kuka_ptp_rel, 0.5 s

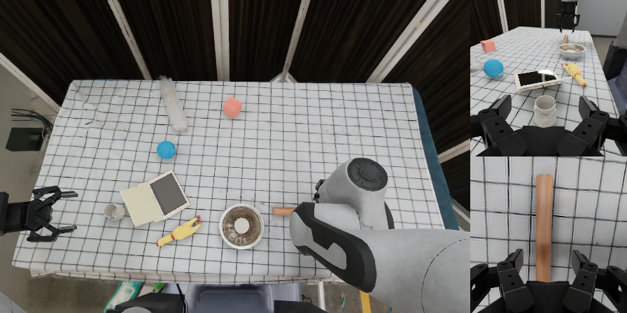R joints -44 -4 46 -163 0 159 44, 360 -253 74, -1 -4 -100, -100 -4 1, 61. L joints 18 35 42 -127 -54 75 129, 308 439 120, 23 -92 -32, -97 -25 -1, 85. Camera 204 -8 830, 38 2 -92, 6 -100 1

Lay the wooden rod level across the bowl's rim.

R: PTP_REL {A1 1.84, A2 6.86, A3 -6.57, A4 1.54, A5 -19.63, A6 2.82, A7 14.14}
L: GRIP(84.6)
